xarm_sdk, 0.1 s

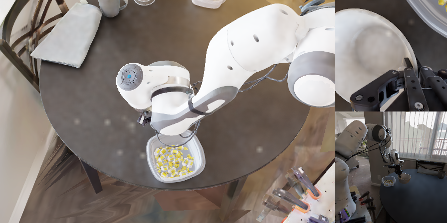R 633 177 84, 8 -31 -95, -15 94 -32, 8. Camera 163 580 1082, 38 -37 -85, -69 -72 0
arm.set_servo_cartesian([632.6, 176.9, 84.0, -161.2, 1.7, -170.4])
arm.set_gripper_position(74)

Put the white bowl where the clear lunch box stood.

arm.set_servo_cartesian([636.0, 185.9, 64.3, -162.0, -0.3, -170.0])
arm.set_gripper_position(0)
